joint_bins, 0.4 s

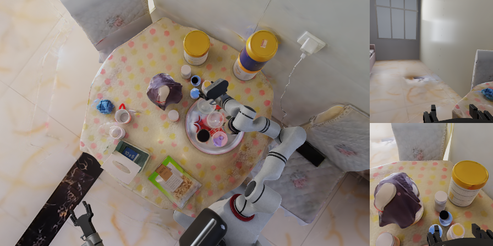R joints 8 62 -73 -107 -120 -83 210, 400 -467 255, 58 -15 -80, -25 -97 0, 62. L joints -11 -119 50 85 110 57 -120, 515 320 213, 92 -28 -28, -28 -96 5, 63. Camera 305 -203 1534, 6 -6 -100, -78 -63 -1

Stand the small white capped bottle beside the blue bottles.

done
